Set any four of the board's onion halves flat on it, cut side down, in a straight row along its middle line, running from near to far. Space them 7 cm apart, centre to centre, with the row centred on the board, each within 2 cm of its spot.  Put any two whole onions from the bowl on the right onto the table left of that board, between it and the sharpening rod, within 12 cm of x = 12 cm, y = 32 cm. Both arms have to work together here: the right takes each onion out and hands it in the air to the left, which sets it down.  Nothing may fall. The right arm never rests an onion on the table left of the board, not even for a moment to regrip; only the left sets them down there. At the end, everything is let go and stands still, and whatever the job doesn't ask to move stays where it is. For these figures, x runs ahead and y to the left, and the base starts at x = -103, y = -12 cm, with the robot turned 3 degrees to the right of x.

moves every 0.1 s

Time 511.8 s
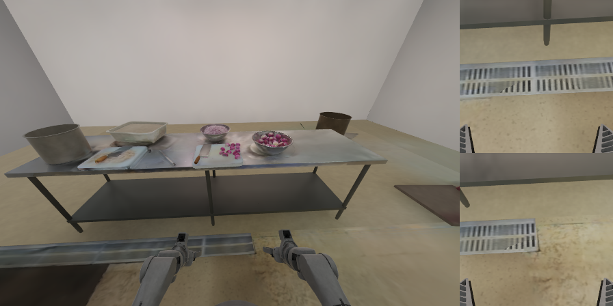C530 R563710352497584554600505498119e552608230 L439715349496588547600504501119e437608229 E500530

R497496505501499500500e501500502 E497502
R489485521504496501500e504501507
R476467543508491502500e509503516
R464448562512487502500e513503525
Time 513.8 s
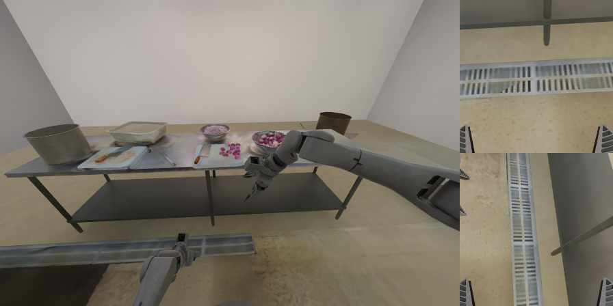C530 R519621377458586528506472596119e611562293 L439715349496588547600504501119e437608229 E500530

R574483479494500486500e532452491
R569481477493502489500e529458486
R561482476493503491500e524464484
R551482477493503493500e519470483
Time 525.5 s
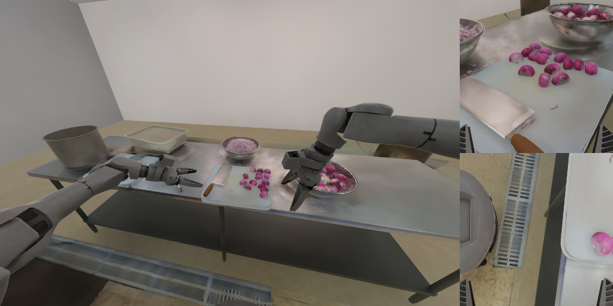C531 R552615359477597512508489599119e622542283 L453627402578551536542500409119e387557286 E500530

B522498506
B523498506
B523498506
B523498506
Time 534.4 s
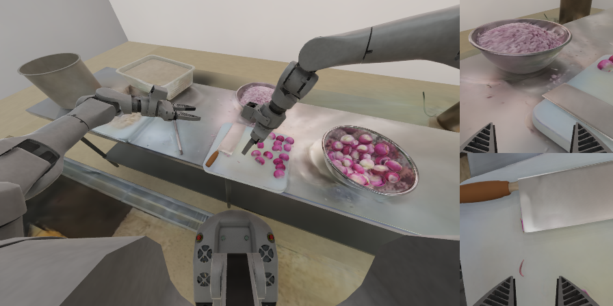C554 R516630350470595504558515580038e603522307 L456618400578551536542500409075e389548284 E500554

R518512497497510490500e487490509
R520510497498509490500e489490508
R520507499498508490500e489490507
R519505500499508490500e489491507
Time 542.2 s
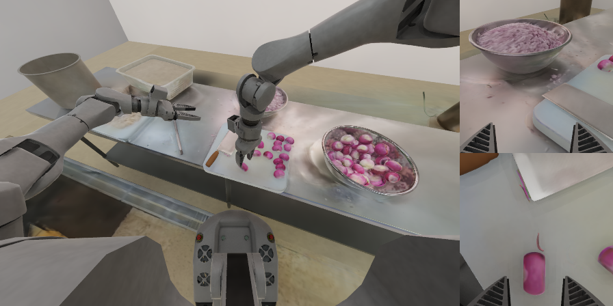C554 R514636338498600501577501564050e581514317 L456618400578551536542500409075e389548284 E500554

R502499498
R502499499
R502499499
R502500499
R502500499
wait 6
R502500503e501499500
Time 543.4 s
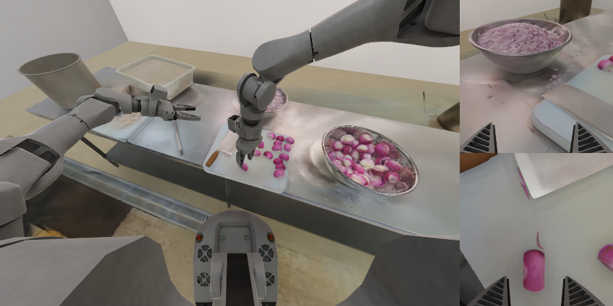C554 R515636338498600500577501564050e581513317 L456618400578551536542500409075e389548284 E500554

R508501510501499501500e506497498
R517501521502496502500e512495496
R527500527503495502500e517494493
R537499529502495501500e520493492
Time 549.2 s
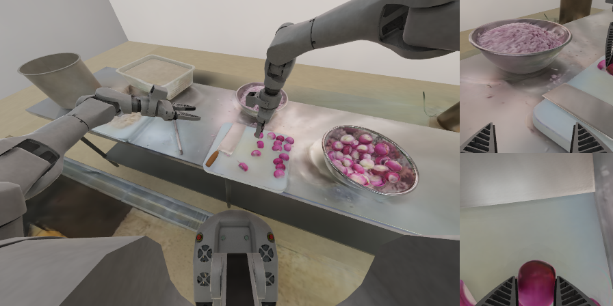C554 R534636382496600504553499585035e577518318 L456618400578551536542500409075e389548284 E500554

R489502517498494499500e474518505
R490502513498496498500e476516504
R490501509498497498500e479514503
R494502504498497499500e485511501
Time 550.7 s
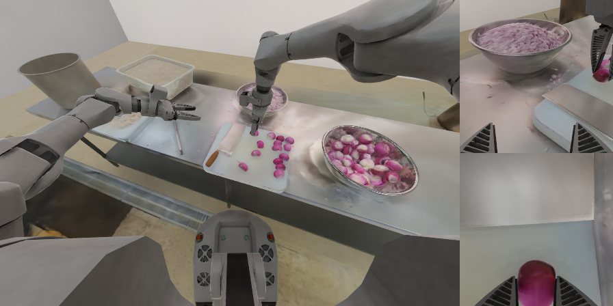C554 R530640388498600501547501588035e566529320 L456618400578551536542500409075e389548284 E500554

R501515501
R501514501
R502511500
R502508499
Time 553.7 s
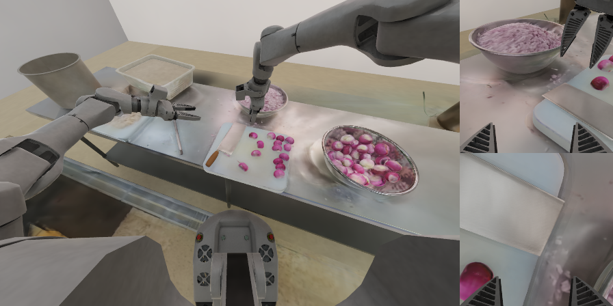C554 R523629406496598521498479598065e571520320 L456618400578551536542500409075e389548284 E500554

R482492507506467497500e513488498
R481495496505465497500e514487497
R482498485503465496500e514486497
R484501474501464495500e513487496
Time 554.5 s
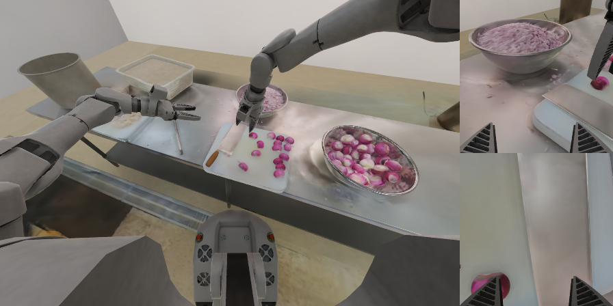C554 R512630383489598515415483550065e582510317 L456618400578551536542500409075e389548284 E500554

R517510446494471492500e511490495
R522509448493473492500e511490495
R525507452493476493500e509492495
R527506458494480494500e509493495
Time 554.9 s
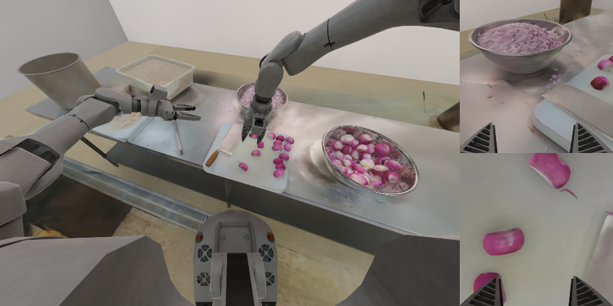C554 R520634362495600503401495516065e585507315 L456618400578551536542500409075e389548284 E500554

R524504465495484495500e507494496
R519503475496488495500e504496498
R513502485497493497500e502498499
R509502493498497498500e501500500
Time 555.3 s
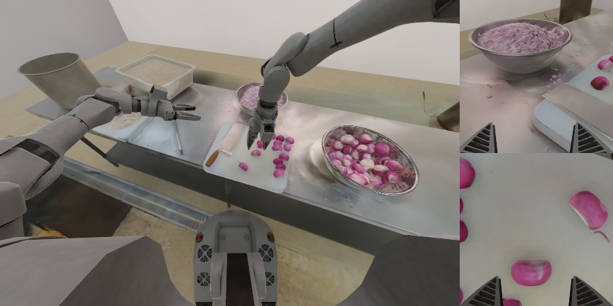C554 R525634353499600498400499503065e587505314 L456618400578551536542500409075e389548284 E500554

R506502498
R505502500
R504502499
R504502498
R504502498
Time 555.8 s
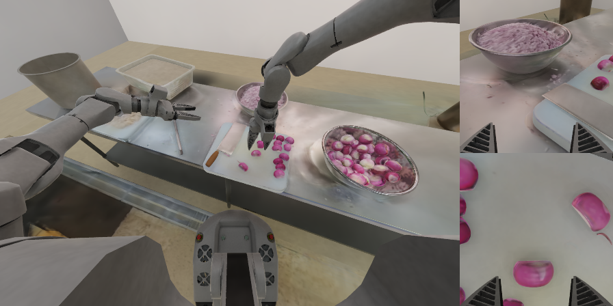C554 R526634353500600498400500502065e587505314 L456618400578551536542500409075e389548284 E500554

R503502499
R503502499
R502501500
hold
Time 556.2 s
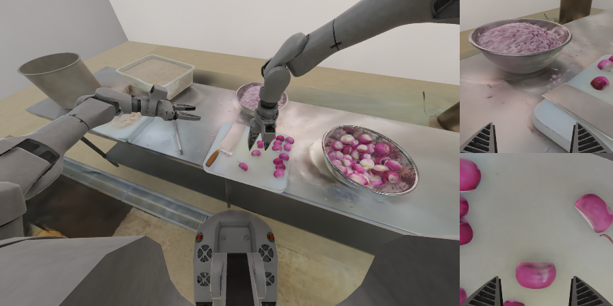C554 R526635352500600498400500502065e587506314 L456618400578551536542500409075e389548284 E500554

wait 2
R501506500
R501512500
R500511500501501500500
R499511502
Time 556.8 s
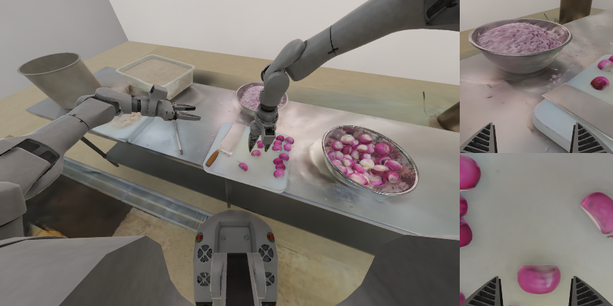C554 R527639352501600498400501502065e587508314 L456618400578551536542500409075e389548284 E500554

R498514501
R499516501
R499515501
R499511501
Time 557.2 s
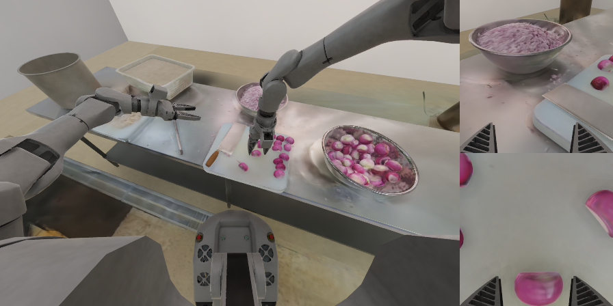C554 R527644352501600498400501502065e586511315 L456618400578551536542500409075e389548284 E500554

R499505501500500501495
R499501502500500501495
R499500501500500500491
R499500501500500500491
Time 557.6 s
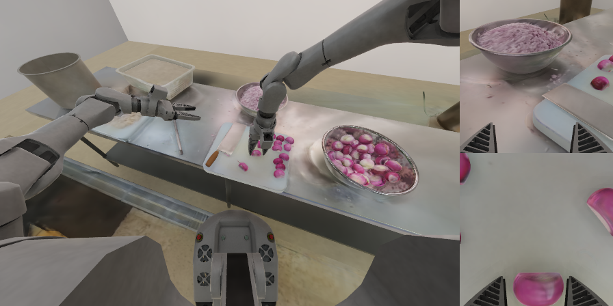C554 R527645352500600498400501502055e586511315 L456618400578551536542500409075e389548284 E500554

R499500501500500500491
R499500500500501500491
R499500500500500500491
R499500500500500500491
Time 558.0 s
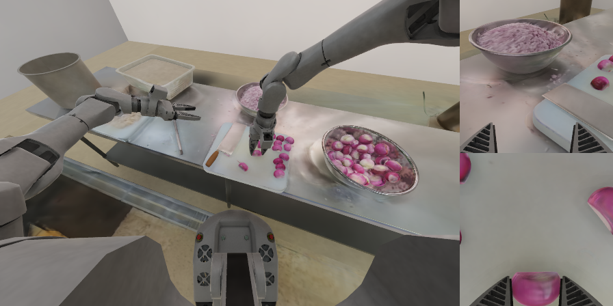C554 R527645353501600498400501502045e586511315 L456618400578551536542500409075e389548284 E500554

R499500500500500500495
R499500500500500500495
R498495500500500500495
R497491499500500500506
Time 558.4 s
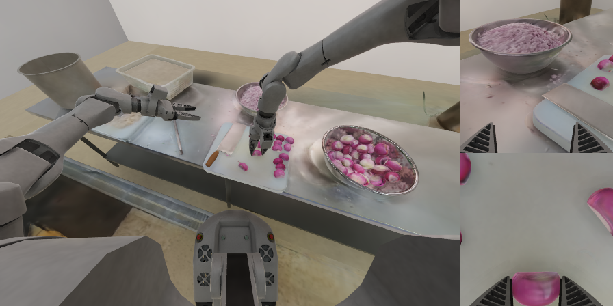C554 R527644352501600498400501502045e585511315 L456618400578551536542500409075e389548284 E500554

R491491499
R485493499
R484495499
R488496500
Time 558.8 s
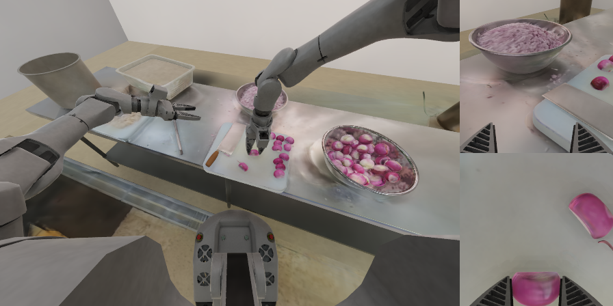C554 R523642351501600498400501502045e583510316 L456618400578551536542500409075e389548284 E500554

R488499499
R485500498
R484501498
R489501499
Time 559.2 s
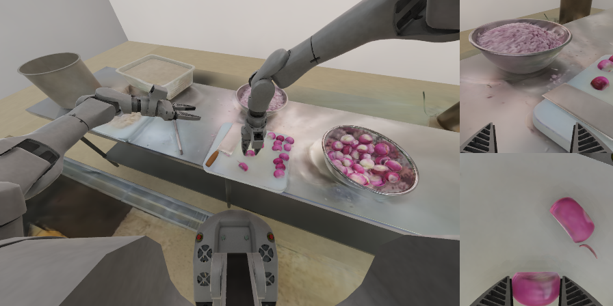C554 R518642350501600498400501502045e580511317 L456618400578551536542500409075e389548284 E500554

R493503501
R494505501
R496506501
R497505501
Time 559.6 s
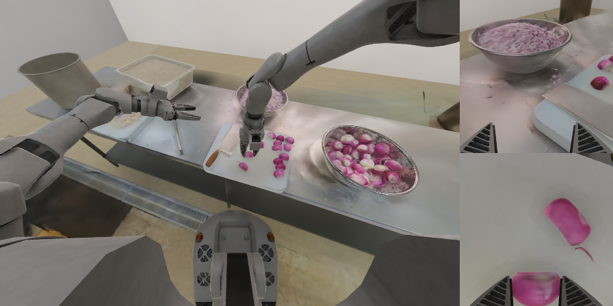C554 R516644350501600498400501502045e579512318 L456618400578551536542500409075e389548284 E500554

R498502502501501501517
R498499502501500501517
R500492502501500500510
R500486503
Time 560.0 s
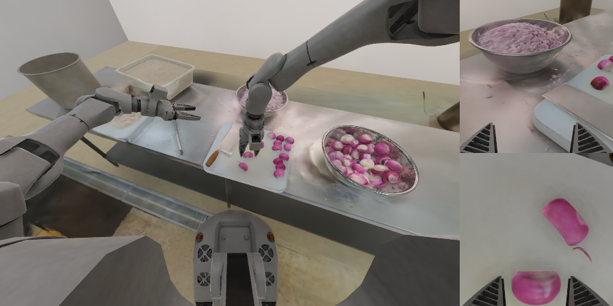C554 R516643350501600498400501502060e579511317 L456618400578551536542500409075e389548284 E500554

R499484502
R498484501
R499484501500500501495
R499483501500500501495
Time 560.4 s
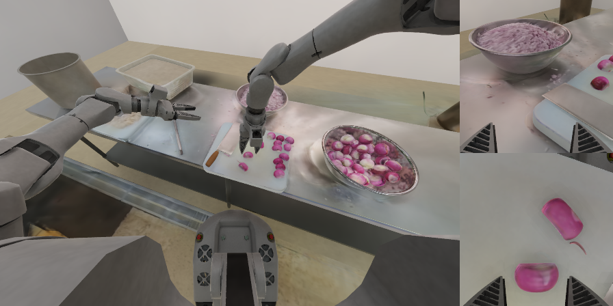C554 R516638350501600499400501503056e580508317 L456618400578551536542500409075e389548284 E500554

R499487500500500500491
R498493500500499500492
R498497500
R498498500
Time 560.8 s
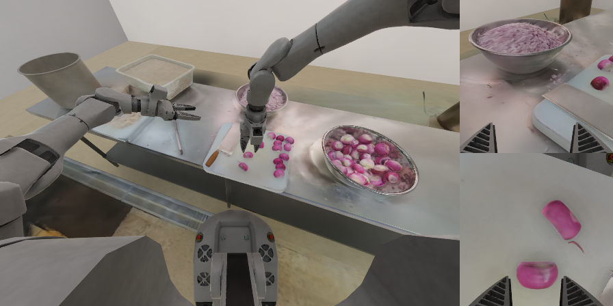C554 R516636350501600498400501503047e581507316 L456618400578551536542500409075e389548284 E500554

R498498501
R498498501
R499498501
hold
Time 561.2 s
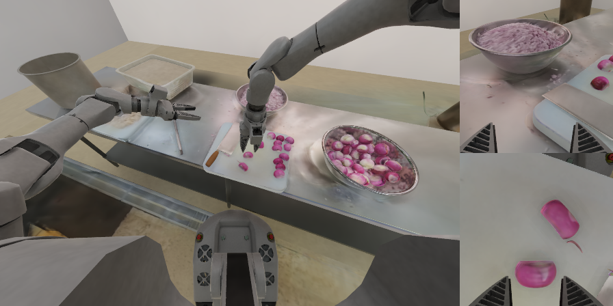C554 R516635350500600498400500502047e581507316 L456618400578551536542500409075e389548284 E500554

hold
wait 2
R503500507e501502500
R512500522500499501500e504508500
R527500535500498501500e508514500
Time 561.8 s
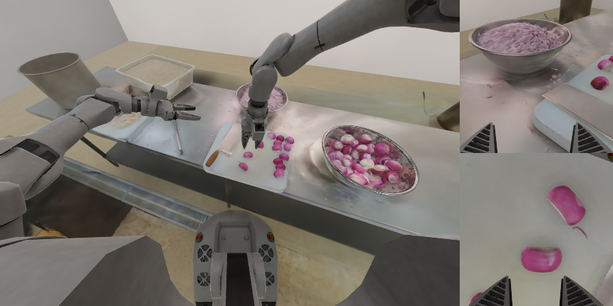C554 R519635357500600499400500501047e581508316 L456618400578551536542500409075e389548284 E500554

R540501538e511517499
R544502531499499500500e510516499
R534502518e507512499
R516503505e503506500
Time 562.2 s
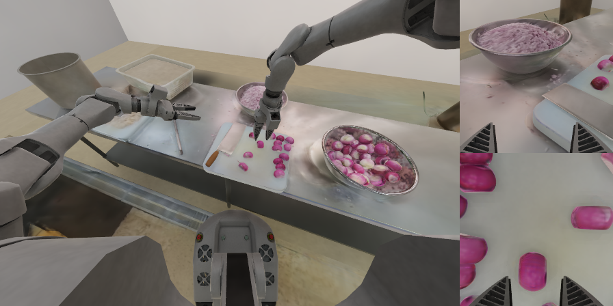C554 R532634367500600499400500499047e585513316 L456618400578551536542500409075e389548284 E500554

R505503499
R502503498
R503503498
R503503498
R503503498
R502502498
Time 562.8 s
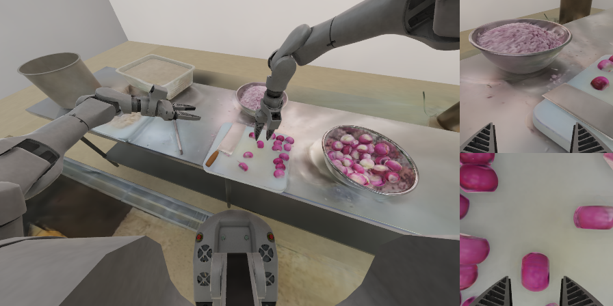C554 R533635368500600499400500499047e585513316 L456618400578551536542500409075e389548284 E500554

hold
hold
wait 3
R500506501500501499500
R500512502
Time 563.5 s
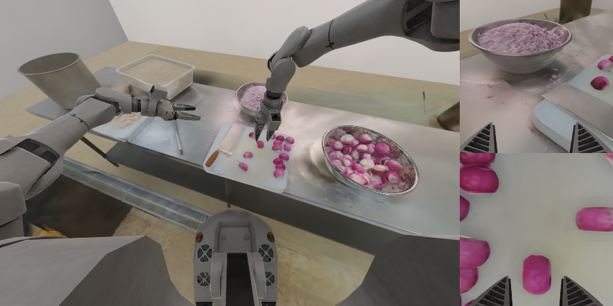C554 R534636367500600498400500499047e585514316 L456618400578551536542500409075e389548284 E500554

R500512502
R500512502
R500513502
R500515501
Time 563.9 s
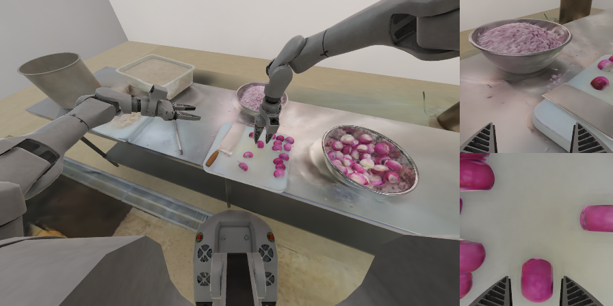C554 R534641367500600498400500500047e584517317 L456618400578551536542500409075e389548284 E500554

R500515501
R500511501
R500505501500500500495
R500502502500500500495
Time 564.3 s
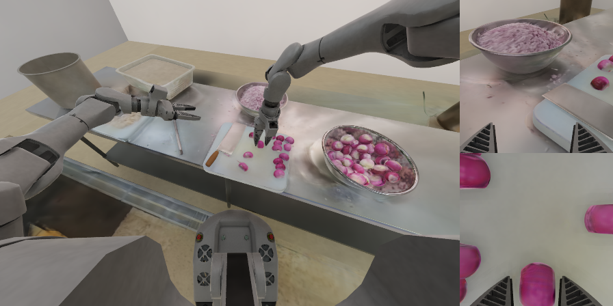C554 R534645368500600498400500500043e583520317 L456618400578551536542500409075e389548284 E500554

R500500501500500500491
R499500500500500500491
R499500500500500500491
R499500500500500500491
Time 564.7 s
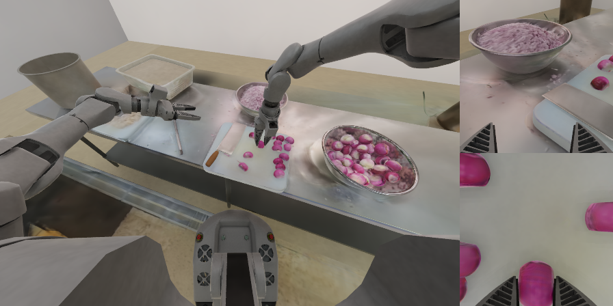C554 R534645368500600498400500500033e583520317 L456618400578551536542500409075e389548284 E500554

R499500500500500500495
R499500500500500500495
R498495500500500500495
R497491500500500500506
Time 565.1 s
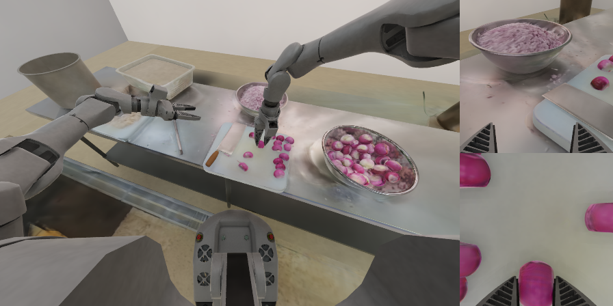C554 R534645368501600498400501500033e583520317 L456618400578551536542500409075e389548284 E500554

R491491500
R486494499
R482495500
R482495501
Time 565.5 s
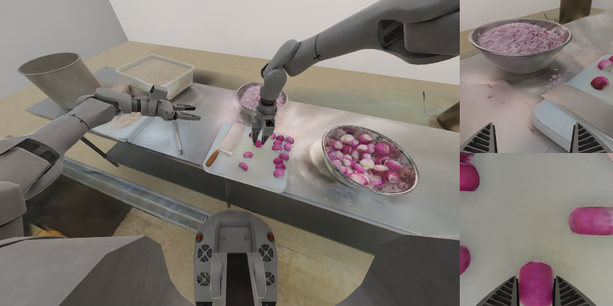C554 R530643367501600497400501500033e581519318 L456618400578551536542500409075e389548284 E500554

R483497502
R483499502
R482501501
R484501501
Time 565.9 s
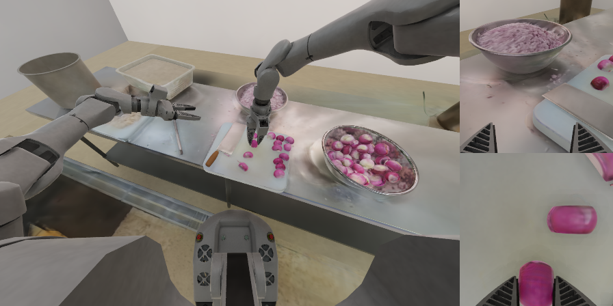C554 R524643367501600498400501500033e577519318 L456618400578551536542500409075e389548284 E500554

R488503501
R491505501
R494505501
R495504501
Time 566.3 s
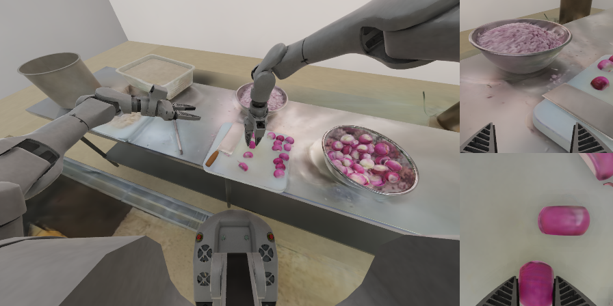C554 R522645366501600498400501500033e575521319 L456618400578551536542500409075e389548284 E500554

R496501502500500500514
R497499502500500500510
R497492500500500501505
R496487499
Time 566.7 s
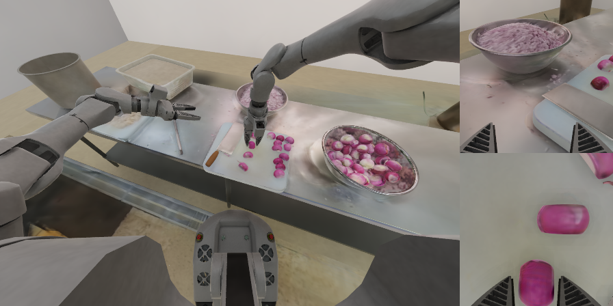C554 R522644367502600498400502500042e575521319 L456618400578551536542500409075e389548284 E500554

R497483501
R497484501
R497483500500500501525
R497483500500500501525
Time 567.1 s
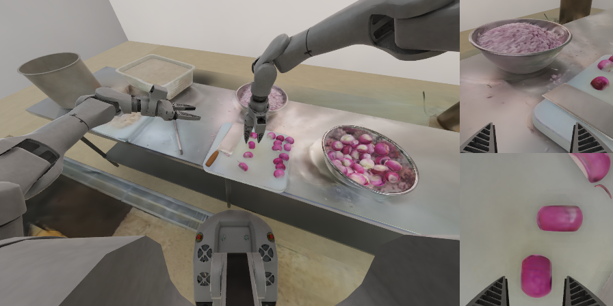C554 R522638367501600498400501500059e576517319 L456618400578551536542500409075e389548284 E500554

R497486501500500500513
R497492500
R496496500
R496497500
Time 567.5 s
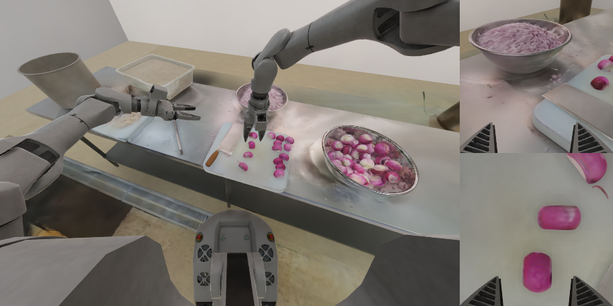C554 R522636367502600498400502500065e576516318 L456618400578551536542500409075e389548284 E500554

R496498500
R496498500
R496498500
R498498500
hold
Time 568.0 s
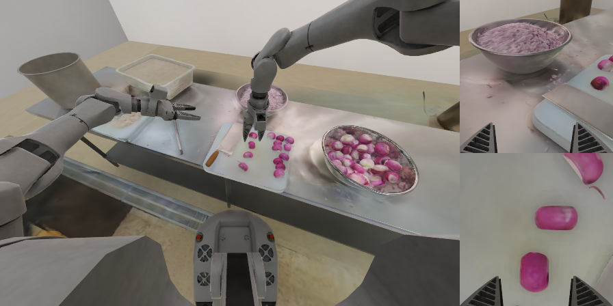C554 R521636367501600498400501500065e576516319 L456618400578551536542500409075e389548284 E500554

hold
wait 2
R511496507501501500500e505497499
R541484526504503499500e517489495
R585468547508507496500e534479488
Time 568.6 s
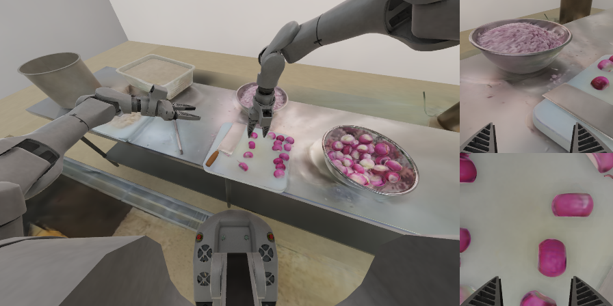C554 R532631373502600501400502503065e581513317 L456618400578551536542500409075e389548284 E500554

R624451556511511494500e548471479
R652438547512514494500e558467468
R597458524507510497500e538479477
R602457506506511499500e539482470
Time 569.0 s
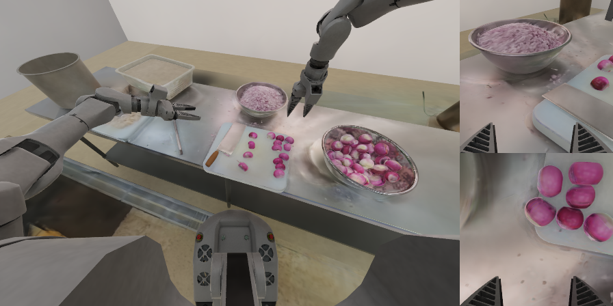C554 R579613388510599512402508518065e598503307 L455618400578551536542500409075e389548284 E500554

R641451486506515499500e551481454
R601464487504512499500e536488466
R588472471503513502500e532494464
R607479445501516503500e539498451
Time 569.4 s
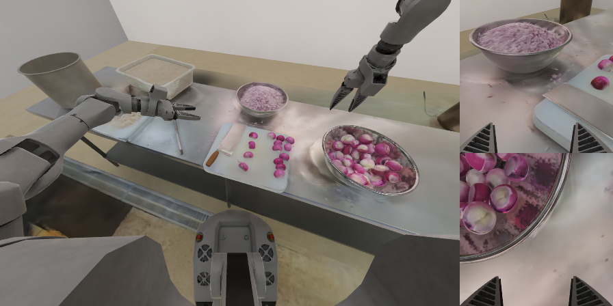C554 R617601382513598515406507533065e612498295 L456618400578551536542500409075e389548284 E500554

R608487427500518505500e540505445
R573499429499515508500e530510452
R545506441499511508500e520512464
R524507463499506505500e512509478
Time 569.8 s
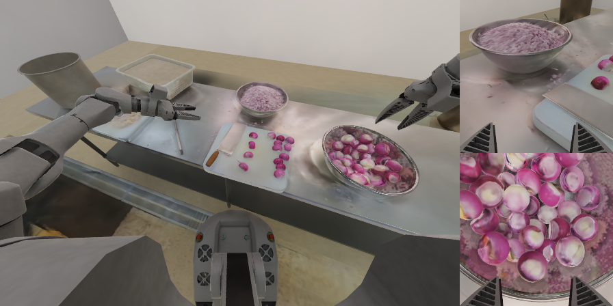C554 R651599354507599511415500552065e625501275 L456618400578551536542500409075e389548284 E500554

R509504485500503502500e504504491
R504502495
R501501499
R501502499
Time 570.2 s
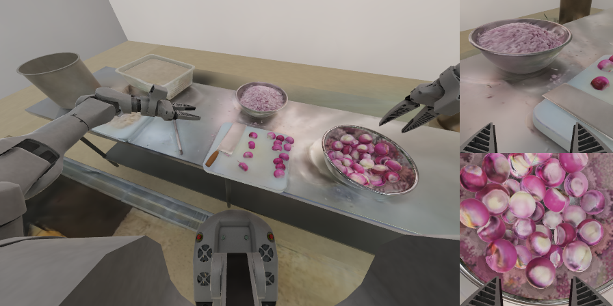C554 R653599352506599511415499553065e626502273 L456618400578551536542500409075e389548284 E500554

R502502499
R502502499
R502502499
R502501499
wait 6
R506512501500505500500e500509504
R523537498500518501500e502529506
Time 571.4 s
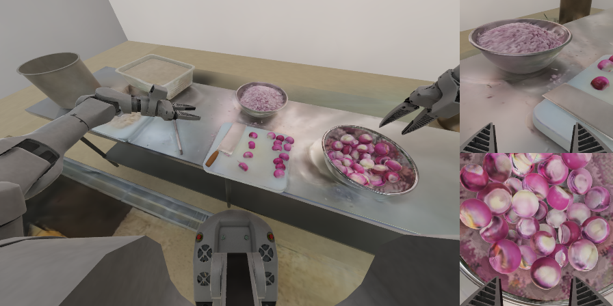C554 R655602353507599511419499559065e626505273 L456618400578551536542500409075e389548284 E500554

R538556486499530501500e503545505
R539553471496527501500e503539500
R519529478496513501500e501520500
R504509494499503500500
